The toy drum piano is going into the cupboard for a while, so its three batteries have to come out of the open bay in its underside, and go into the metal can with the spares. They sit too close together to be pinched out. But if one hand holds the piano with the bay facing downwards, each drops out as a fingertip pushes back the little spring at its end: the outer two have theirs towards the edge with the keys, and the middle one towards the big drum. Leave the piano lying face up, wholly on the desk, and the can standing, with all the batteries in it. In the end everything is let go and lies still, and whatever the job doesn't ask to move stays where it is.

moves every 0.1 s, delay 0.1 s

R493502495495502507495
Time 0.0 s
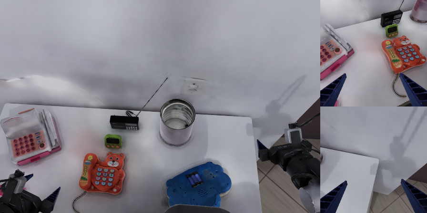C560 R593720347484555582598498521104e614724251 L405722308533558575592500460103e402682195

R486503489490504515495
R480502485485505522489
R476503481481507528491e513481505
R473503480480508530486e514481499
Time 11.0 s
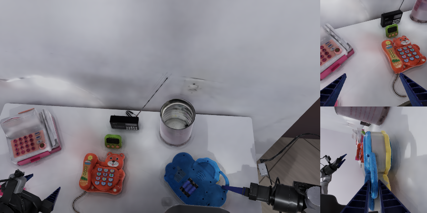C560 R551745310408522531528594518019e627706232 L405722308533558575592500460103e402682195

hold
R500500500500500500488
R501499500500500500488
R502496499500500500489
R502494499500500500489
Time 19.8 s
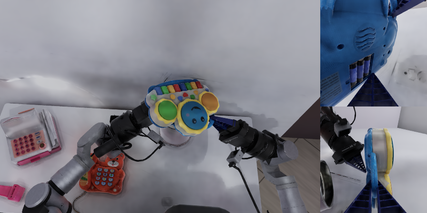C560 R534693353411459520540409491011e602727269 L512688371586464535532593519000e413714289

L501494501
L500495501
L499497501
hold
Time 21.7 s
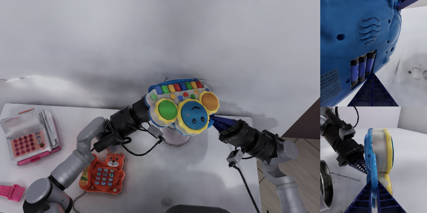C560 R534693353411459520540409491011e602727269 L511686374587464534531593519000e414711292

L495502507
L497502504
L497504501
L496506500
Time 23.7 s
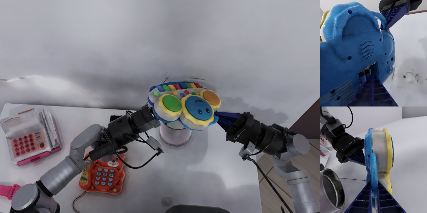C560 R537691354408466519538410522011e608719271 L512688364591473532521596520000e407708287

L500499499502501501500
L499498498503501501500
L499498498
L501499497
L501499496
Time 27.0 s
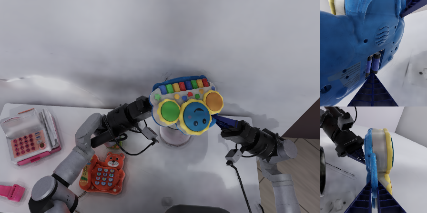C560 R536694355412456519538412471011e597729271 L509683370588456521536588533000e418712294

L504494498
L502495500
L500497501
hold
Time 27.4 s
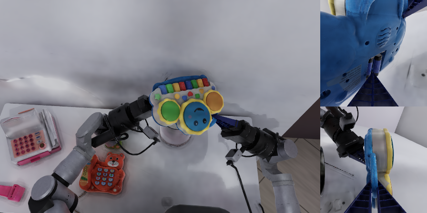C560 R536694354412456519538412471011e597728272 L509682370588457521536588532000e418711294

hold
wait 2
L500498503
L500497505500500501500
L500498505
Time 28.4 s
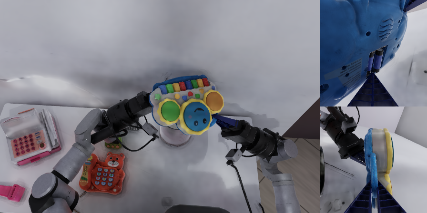C560 R537694355412456519538412471011e597728272 L509681373588458521535588532000e419710296

L498498504
L498499504
L499499504
L499500504
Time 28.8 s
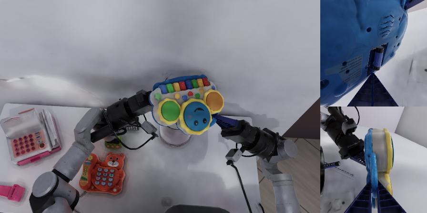C560 R537694355412456519538412471011e597728272 L508680374588458520535588533000e419709297

L499500504
L498501505
L499502503
L498506502
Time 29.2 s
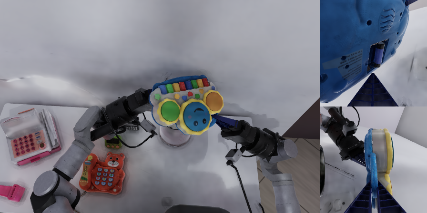C560 R536694354412456519538412471011e597728272 L507680375588457521535588533000e420709297

L498508501
R500499500496498500490 L498511499499499502500
R501498499492497500490 L498514496497498503500
R501497499488495500490 L498515491496498504500
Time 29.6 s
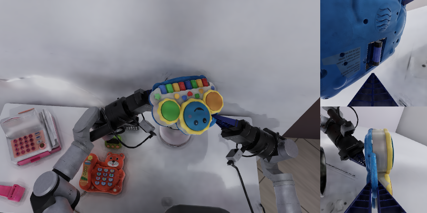C560 R537693354412458520538410477011e599727271 L506683375588459522533589532000e418709296

R500497499485493501490 L499516487496498504500
R500496499485493500490 L499513485495498505500
R499495498485493500490 L500512484494498505500
R500494499485493500490 L500508484495498505500
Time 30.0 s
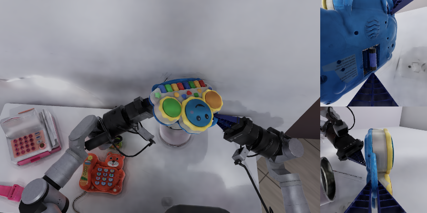C560 R537693354409463520539408506011e604723270 L506688369590468529525593525000e410709289

R500494499485493500490 L501508484495498505500
R500494500490496500490 L501504487496499503500
R499496500494497500490 L501504490497500502500
R499498500497498500490 L500503496
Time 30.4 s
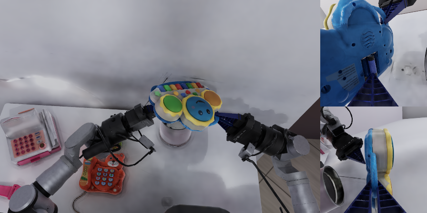C560 R537691354408467519537410521011e607720270 L506690364591473531521595521000e405707286

R500498500 L500502499
L500502500
L500502500
hold
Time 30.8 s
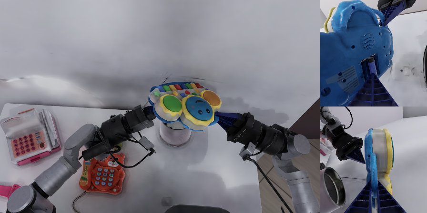C560 R537691354408467519537410521011e608719271 L506690364591473532521596521000e405707286

hold
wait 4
L498501509502501500500
L496502518504502501500
L498501523503501501500
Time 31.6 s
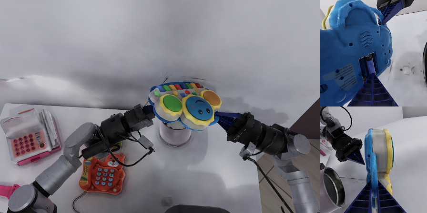C560 R537691354408467519537410521011e608719271 L505691367592473529520595523000e406707288

L501499523502501501500
L504498516
L505497512
L507498505
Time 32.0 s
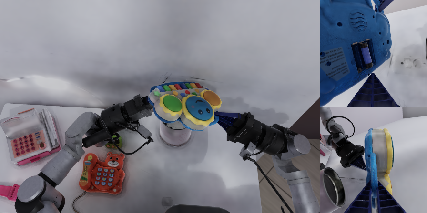C560 R537691354408467519537410521011e608719271 L506690374592473528520595524000e411705293

L507497501
L505498498
L504499496
L503500496
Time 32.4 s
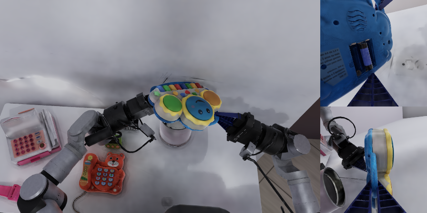C560 R537691354408467519537410521011e608719271 L508689374592474528520595524000e412705294

L502500497
L501499498
hold
hold
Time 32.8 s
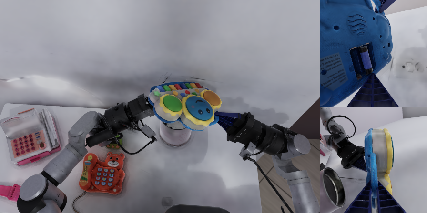C560 R537691354408467519537410521011e608719271 L509689373592474528520595524000e412705293

hold
L500500499
L500500498
L500500497
L500501497
L500502497
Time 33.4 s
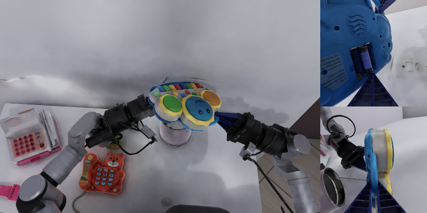C560 R537691354408467519537410521011e608719271 L508689373592474529520595524000e411705293

L500502497
L500502497
L499503497
L499503497
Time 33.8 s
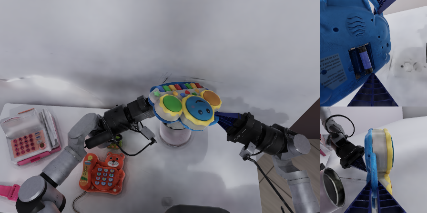C560 R537691354408467519537410521011e608719271 L508691372592474529520595524000e411706292

L499503497
L499502499
L499501501
L498501502
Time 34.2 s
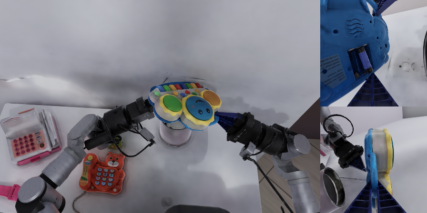C560 R537691354408467519537410521011e608719271 L507692372592474528520595524000e411706292

L499501503
L498501504
L497501505
L498501503
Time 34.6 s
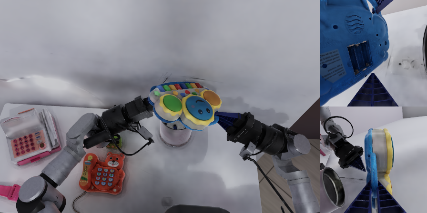C560 R537691354408467519537410521011e608719271 L505692374592473528520595524000e411706292

hold
hold
hold
hold
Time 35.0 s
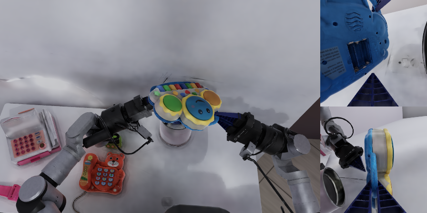C560 R537691354408467519537410521011e608719270 L505692374592474528520595524000e411706292

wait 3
R506503493501501499490 L491500498
R513506485502502498490 L482500495
R521510476504504496490 L470499493
R526511470505504495490 L464497490
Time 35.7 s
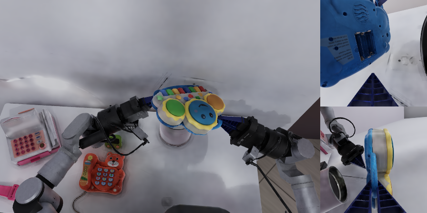C560 R542693349407469521534408517011e612720264 L499692372592474528520595524000e407704289

R529512467505505494490 L460492490
R529513467505505494490 L460488490
R529513466505504495490 L466488491500500500514
R529513467505505495490 L473490493500500500510
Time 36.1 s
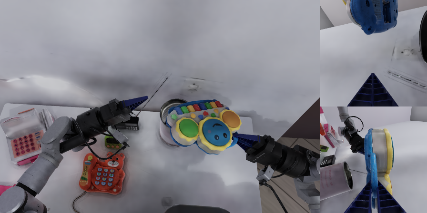C560 R555699335406475524527404507011e618719248 L483687367592473528520595524003e399700283

R529514468505505494490 L485494496500500500531
R528515468504505494490 L493497498500499500524
R522521475503504493490 L497499499500500500539
R516528481501503492490e499500480 L498500500500500500527
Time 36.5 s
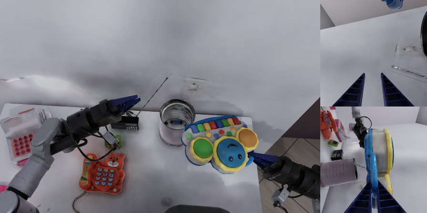C560 R566706323406482529518402498011e621717235 L479686366592473528520595524045e397698281

R509537490499501490490 L499500500500499500539
R503542497497501488490 L500500500500500500527
R498545500496500488490 L500500500500500500534
R497545500496500488490 L499500501500500500522
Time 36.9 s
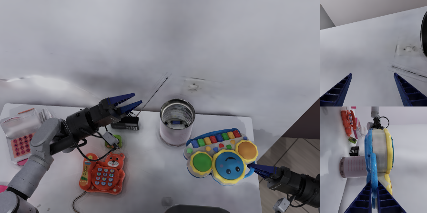C560 R568722321405500530501400501011e621717232 L479686366592473528520595524092e397698280

R494543501497500488490 L500500500500500500511
R493539502497500489490
R492533502497500491490
R493528502498500492490
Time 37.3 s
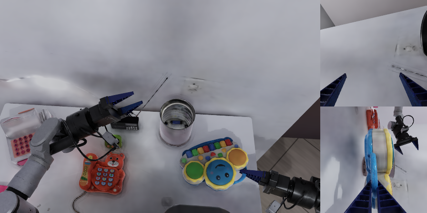C560 R566740322406517531484401505011e621716232 L479686366592473528520595524103e397698281

R495521500498499492490
R497516500497499492490
R499514500496500489490
R500516498495500486490
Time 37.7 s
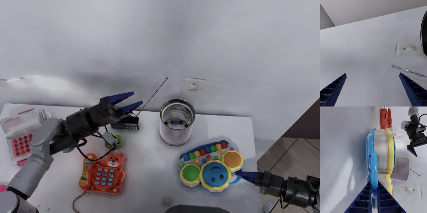C560 R564747322410533529469405509011e624712233 L479686366592473528520595524103e397698281

R502517497494500485490
R503518496493500485490
R503517496494500486490
R502515497495500487488
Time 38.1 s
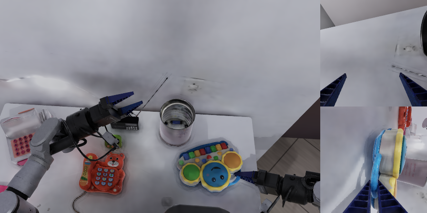C560 R566752322419552527450415517015e627704234 L479686366592473528520595524103e397698281

R501511498496499490487
R501507498498499494486
R501506498
R501505498
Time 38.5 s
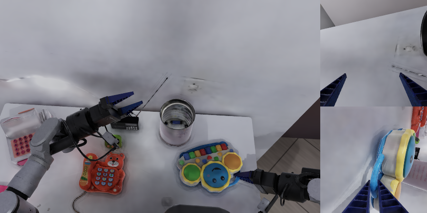C560 R566754322423558525444419518015e628700236 L479686366592473528520595524103e397698281

R501504498
R501504498
R501504498
R501503498
R500502498
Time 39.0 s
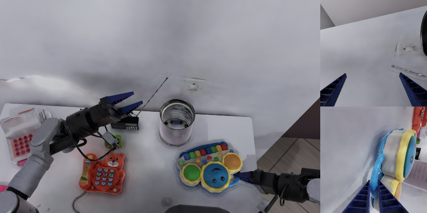C560 R566754322423559525444419518015e629700236 L479686366592473528520595524103e397698281

hold
hold
R501500500500500500514
hold
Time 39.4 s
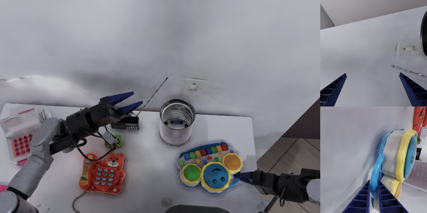C560 R566755321423559525444419518017e629700235 L479686366592473528520595524103e397698281

R504496499500500500508
R508493497
R513488496500500500504
R516486496
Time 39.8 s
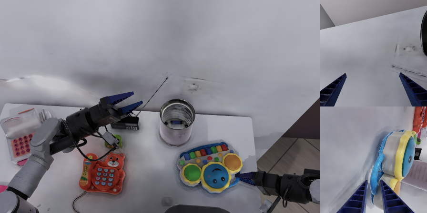C560 R569753320423560524443420518027e629698234 L479686366592473528520595524103e397698281

R524481494501501500510
R529477491501501501508
R535473489500501500527
R539470488500501500524
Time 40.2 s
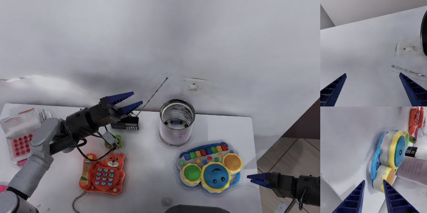C560 R582742315423559524443420518053e630692230 L479686366592473528520595524103e397698281

R533474491501501500539
R525480494501501500528
R512489498500500501532
R504496501500500501519
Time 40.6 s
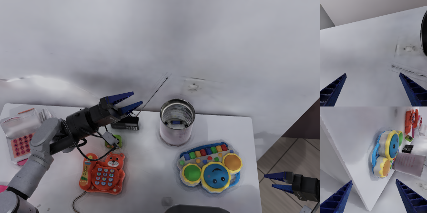C560 R591736313423560524443420519094e630688228 L479686366592473528520595524103e397698281

R500498501501500500510
R499497501
R499498501
R500498501
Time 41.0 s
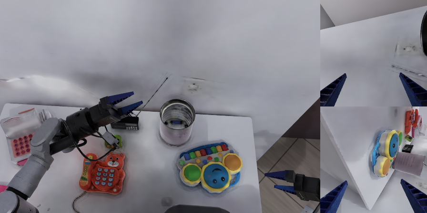C560 R591736313424560524443420518103e631688228 L479686366592473528520595524103e397698281

R500498501
hold
hold
hold
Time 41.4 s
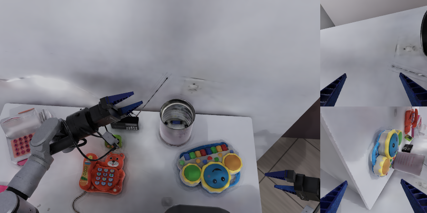C560 R591736313423559525443420518103e630688228 L479686366592473528520595524103e397698281

hold
hold
hold
hold
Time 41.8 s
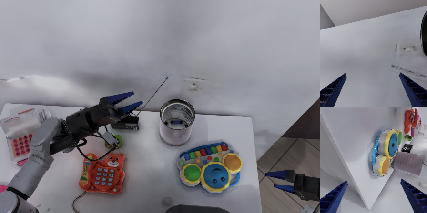C560 R591736313423559525443420518103e630688228 L479686366592473528520595524103e397698281

hold
hold
hold
hold
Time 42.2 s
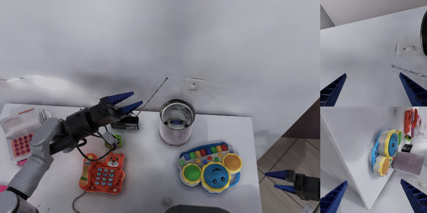C560 R591736313423559525443420518103e630688228 L479686366592473528520595524103e397698281

done
